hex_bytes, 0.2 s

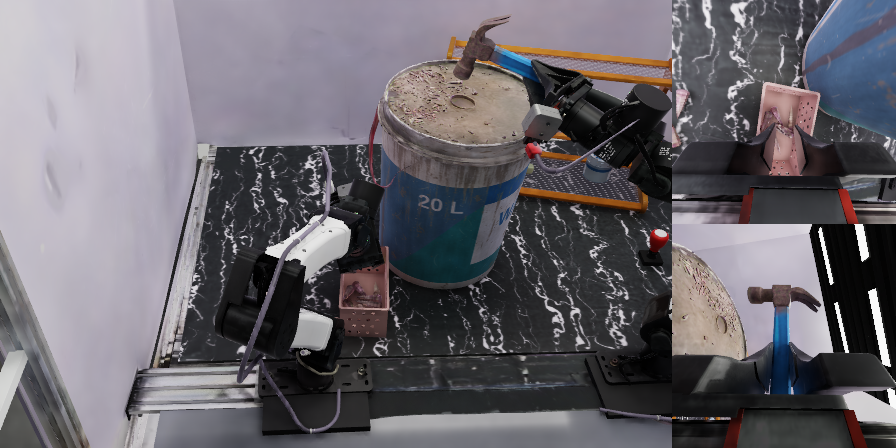R 308 514 970, -74 -29 61, 26 -96 -13, 25. L 49 909 952, 9 74 67, 97 -22 12, 31. Camera 997, 0 65 76, 100 0 0

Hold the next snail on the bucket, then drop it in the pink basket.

800800800800800800FFF8697B271D8257B783DA71
